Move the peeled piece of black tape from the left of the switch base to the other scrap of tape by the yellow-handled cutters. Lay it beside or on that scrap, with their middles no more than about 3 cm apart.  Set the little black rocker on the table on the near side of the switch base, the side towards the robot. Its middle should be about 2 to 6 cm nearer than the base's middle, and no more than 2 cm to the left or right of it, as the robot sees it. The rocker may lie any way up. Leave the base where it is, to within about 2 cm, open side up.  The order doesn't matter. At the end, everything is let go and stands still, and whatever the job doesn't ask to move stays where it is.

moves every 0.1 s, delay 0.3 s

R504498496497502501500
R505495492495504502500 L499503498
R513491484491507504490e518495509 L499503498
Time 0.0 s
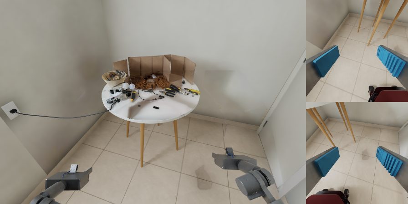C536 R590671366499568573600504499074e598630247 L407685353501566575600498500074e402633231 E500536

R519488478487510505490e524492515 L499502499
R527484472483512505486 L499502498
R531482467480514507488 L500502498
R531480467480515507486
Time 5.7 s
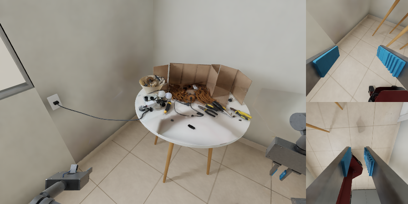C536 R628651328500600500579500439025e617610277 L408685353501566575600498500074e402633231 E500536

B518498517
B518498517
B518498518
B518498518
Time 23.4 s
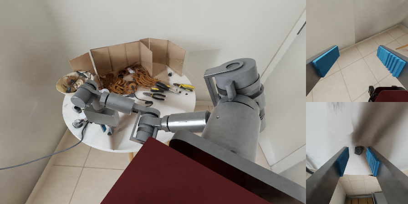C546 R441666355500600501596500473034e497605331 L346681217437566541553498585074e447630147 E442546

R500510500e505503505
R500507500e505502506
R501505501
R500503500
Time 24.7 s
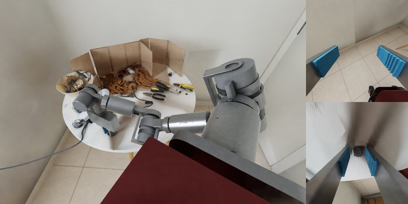C546 R441670354500600500589500454029e498606330 L346681217437566541553498585074e447630147 E442546

R500500500500500500493
R500500500500500500493
R501500500500500500493
R500500500500500500495
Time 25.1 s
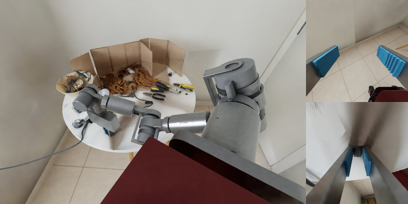C546 R441670354500600500589500454019e498606330 L346681217437566541553498585074e447630147 E442546

R500500500500500500495
R500495500500500500506
R500489500
R503477501
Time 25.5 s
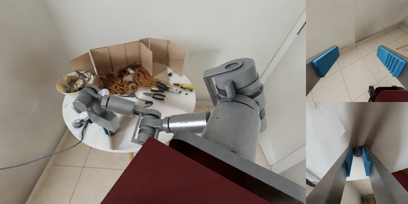C546 R441670354500600500589500454019e498606330 L346681217437566541553498585074e447630147 E442546

R505467503
R523472515
R540479527
R549491533
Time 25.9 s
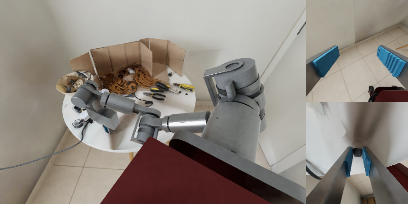C546 R442663354501600500589500454019e499606332 L346681217437566541553498585074e447630147 E442546

R552499534
R553500534
R553501534
R552501535
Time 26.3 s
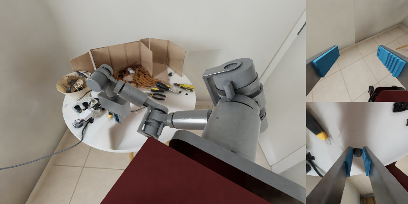C546 R458655366500600501589501454019e507608339 L346681217437566541553498585074e447630147 E442546

R553500535
R552500534
R553501534
R553500534
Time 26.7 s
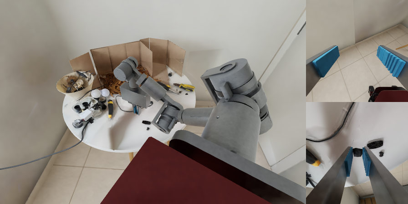C546 R481655380500600501589500454019e522612347 L346681217437566541553498585074e447630147 E442546

R553500535501502500500
R553500534
R553499534
R552499534
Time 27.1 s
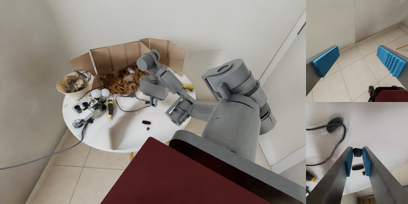C546 R503655395500600501589500453019e538611354 L346681217437566541553498585074e447630147 E442546

R552500534
R552500534
R553499534
R549502532
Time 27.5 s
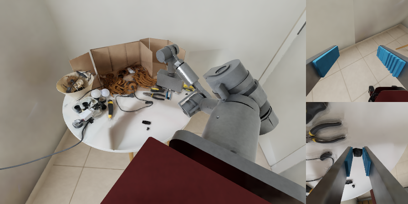C546 R526655409500600501588500453019e553607359 L346681217437566541553498585074e447630147 E442546

R547506530
R531514520
R515522510
R506517504
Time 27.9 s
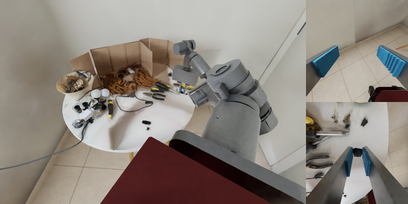C546 R548657423501600500588500453019e563599364 L346681217437566541553498585074e447630147 E442546

R501509501
R500504500
hold
hold
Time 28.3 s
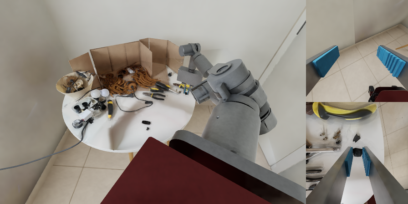C546 R554663428499600501588501452018e564597365 L346681217437566541553498585074e447630147 E442546

hold
R501506501
R501512502
R500511502
R500508501
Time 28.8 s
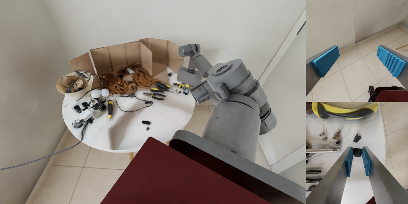C546 R554664428499600501588501452018e564597365 L346681217437566541553498585074e447630147 E442546

R500506500
R500504500
R500502500
hold
